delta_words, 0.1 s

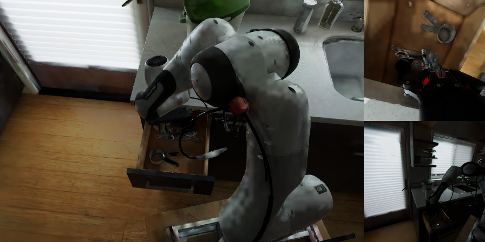R -76 964 601, 1 100 -9, -98 -1 -22, 17. Camera 881, 0 84 55, 100 -1 0

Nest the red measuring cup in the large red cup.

R down 4 away 4 tipaway 1 cw 1 open 19
